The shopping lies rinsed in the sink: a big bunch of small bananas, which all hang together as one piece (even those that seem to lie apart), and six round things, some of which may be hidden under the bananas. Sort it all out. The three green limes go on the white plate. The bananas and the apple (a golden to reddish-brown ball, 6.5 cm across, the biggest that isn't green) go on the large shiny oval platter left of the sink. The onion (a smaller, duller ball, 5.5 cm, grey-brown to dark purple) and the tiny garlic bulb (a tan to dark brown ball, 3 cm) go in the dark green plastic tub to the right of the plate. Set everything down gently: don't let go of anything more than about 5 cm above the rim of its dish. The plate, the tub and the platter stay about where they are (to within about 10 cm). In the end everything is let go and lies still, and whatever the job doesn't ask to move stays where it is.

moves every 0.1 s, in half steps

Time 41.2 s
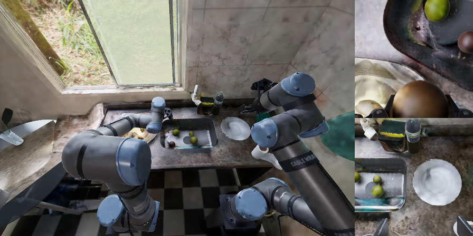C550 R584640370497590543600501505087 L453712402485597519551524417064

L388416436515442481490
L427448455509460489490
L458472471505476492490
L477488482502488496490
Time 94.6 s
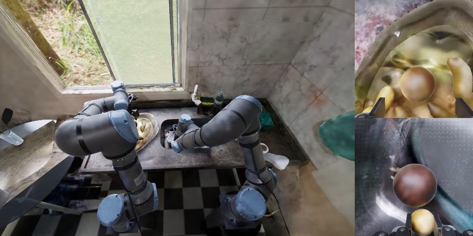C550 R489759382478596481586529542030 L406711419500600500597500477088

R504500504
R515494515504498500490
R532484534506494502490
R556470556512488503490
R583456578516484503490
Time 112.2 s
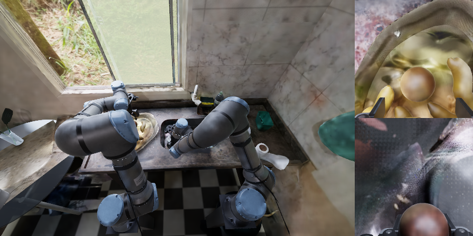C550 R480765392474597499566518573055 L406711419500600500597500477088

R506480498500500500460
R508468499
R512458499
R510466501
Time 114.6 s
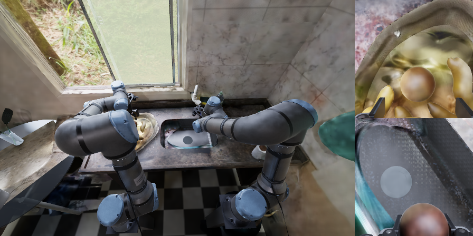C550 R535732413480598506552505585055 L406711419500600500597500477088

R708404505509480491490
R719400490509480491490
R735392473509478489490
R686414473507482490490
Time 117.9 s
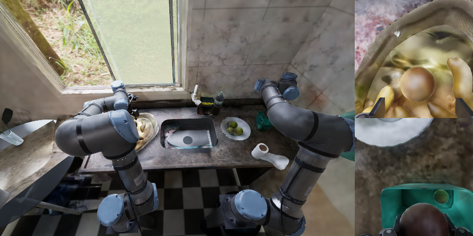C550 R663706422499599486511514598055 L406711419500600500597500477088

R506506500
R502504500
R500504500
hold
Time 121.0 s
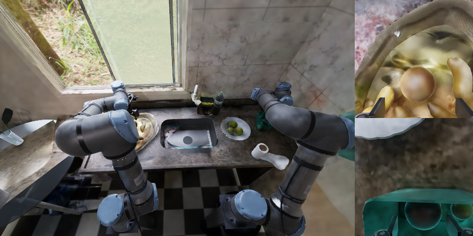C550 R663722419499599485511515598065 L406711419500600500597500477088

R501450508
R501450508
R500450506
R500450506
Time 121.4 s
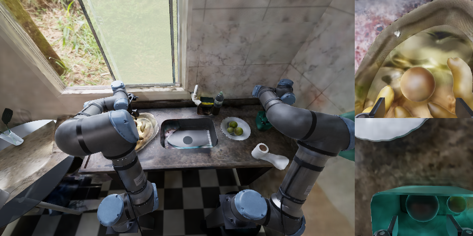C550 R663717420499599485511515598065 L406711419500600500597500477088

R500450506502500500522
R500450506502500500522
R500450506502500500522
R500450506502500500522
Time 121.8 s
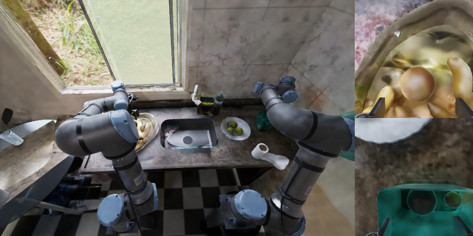C550 R663711421499599486511515598084 L406711419500600500597500477088

R500450504500500500507
R500450502
R500450502
R500450502
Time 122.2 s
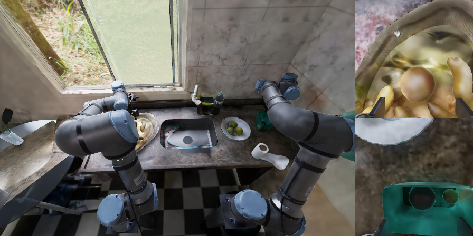C550 R663706421498599485511515598087 L406711419500600500597500477088

R500462502
R500472502
R500482502
R500488500
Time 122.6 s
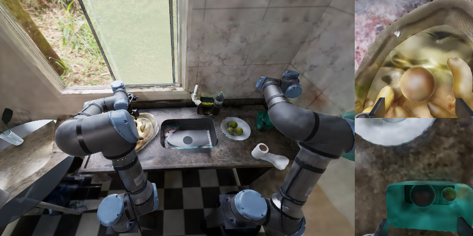C550 R664703421498599485511515598087 L406711419500600500597500477088

R500492500
R498494500
R498496500
hold
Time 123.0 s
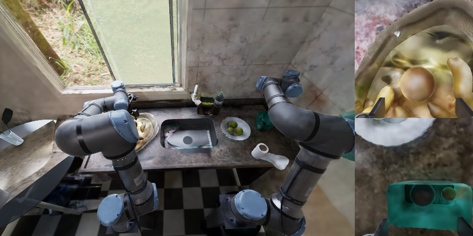C550 R663702421499599486511515598087 L406711419500600500597500477088

hold
hold
hold
hold
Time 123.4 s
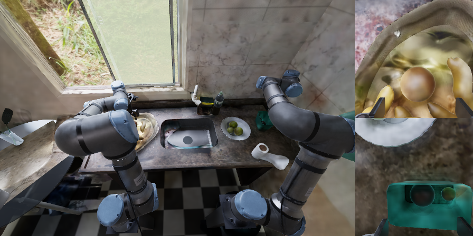C550 R663702421499599486511514598087 L406711419500600500597500477088

hold
hold
hold
hold
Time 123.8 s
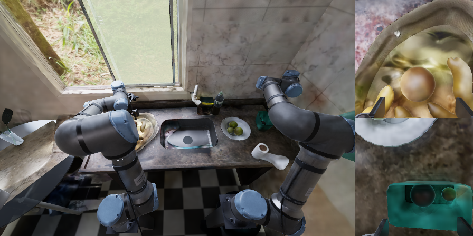C550 R663702421499599486511515598087 L406711419500600500597500477088

hold
hold
hold
hold
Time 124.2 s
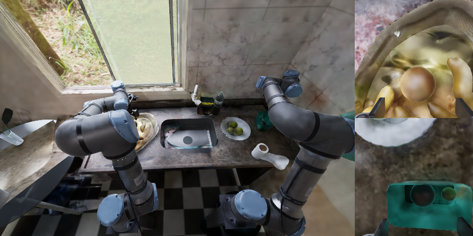C550 R663702421499599486511514598087 L406711419500600500597500477088

done
